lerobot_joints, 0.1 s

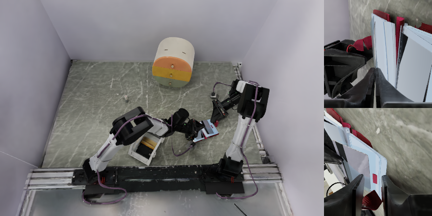R joints -17 136 93 -85 -39 -50, 289 -304 21, -26 75 -61, 19 -58 -79, 24. L joints -60 134 74 33 34 96, 241 -237 33, -11 -93 -36, -12 37 -92, 0. Camera -175 35 938, 51 -5 -86, -3 -100 4
{"right_j1.pos": -17.0, "right_j2.pos": 135.8, "right_j3.pos": 92.6, "right_j4.pos": -84.7, "right_j5.pos": -39.4, "right_j6.pos": -49.7, "right_grip.pos": 26, "left_j1.pos": -59.8, "left_j2.pos": 133.5, "left_j3.pos": 73.8, "left_j4.pos": 33.4, "left_j5.pos": 34.1, "left_j6.pos": 96.3, "left_grip.pos": 0}

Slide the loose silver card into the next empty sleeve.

{"right_j1.pos": -17.0, "right_j2.pos": 135.8, "right_j3.pos": 92.6, "right_j4.pos": -84.7, "right_j5.pos": -39.4, "right_j6.pos": -49.7, "right_grip.pos": 27, "left_j1.pos": -59.5, "left_j2.pos": 133.5, "left_j3.pos": 74.2, "left_j4.pos": 33.2, "left_j5.pos": 34.6, "left_j6.pos": 96.3, "left_grip.pos": 0}
